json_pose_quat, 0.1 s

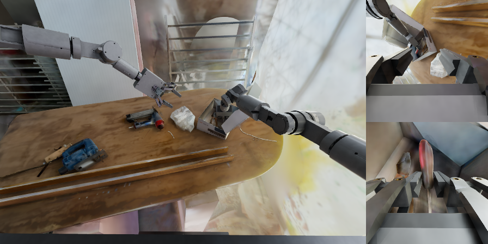R 877 -263 39, 52 -19 -83, -15 -98 13, 23. L 722 45 303, 17 -67 -72, -40 62 -67, 55. Base. Camera 105 -1 789, 69 1 -72, 1 -100 0
{"right": {"position": [0.877, -0.263, 0.039], "rotation": [0.084, 0.955, -0.052, 0.279], "gripper": 0.023}, "left": {"position": [0.722, 0.045, 0.303], "rotation": [0.002, -0.223, 0.900, -0.374], "gripper": 0.055}, "base": [0.000, 0.000, 0.000]}

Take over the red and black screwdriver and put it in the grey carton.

{"right": {"position": [0.874, -0.264, 0.035], "rotation": [0.085, 0.956, -0.051, 0.277], "gripper": 0.001}, "left": {"position": [0.722, 0.045, 0.304], "rotation": [0.002, -0.223, 0.901, -0.373], "gripper": 0.056}}
